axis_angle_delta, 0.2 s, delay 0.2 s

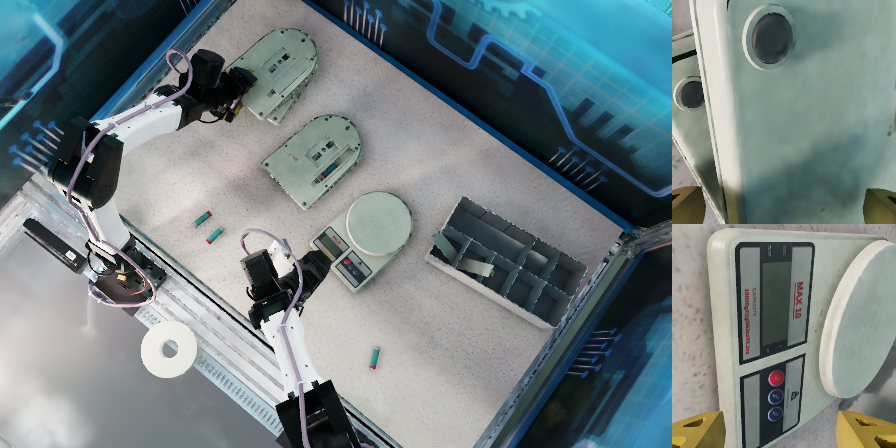R 255 -60 79, 71 -9 -70, 69 -6 72, 40. L 467 332 64, 63 -9 -77, 77 -9 63, 60. Camera 138 -195 1281, 17 13 -98, 62 -79 0

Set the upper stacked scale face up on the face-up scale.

right position: -2.3 -5.5 0.9; rotation: 0.53 0.50 -0.68 17.7; gripper: 4.1
left position: 1.3 -0.1 0.9; rotation: 0.10 -0.99 0.00 3.0; gripper: 6.0
